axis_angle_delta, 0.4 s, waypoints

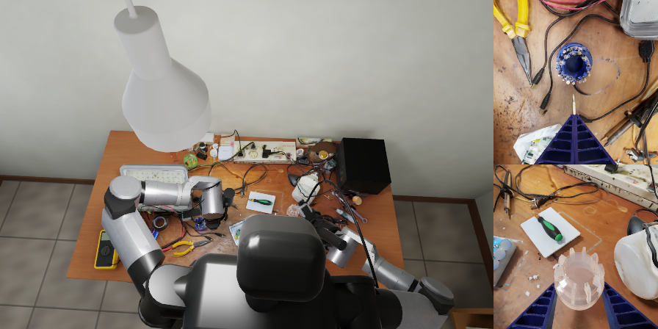R 343 -141 80, 60 52 -61, 66 -75 0, 49. L 295 184 88, 1 15 -99, 98 20 4, 3. Camera -20 29 1246, 44 3 -90, 6 -100 0

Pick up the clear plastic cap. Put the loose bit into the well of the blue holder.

right position: 0.2 0.1 0.3; rotation: 0.63 -0.77 0.00 0.6; gripper: 3.6
left position: -0.8 1.9 2.7; rotation: -0.96 -0.24 0.12 17.6; gripper: 0.0
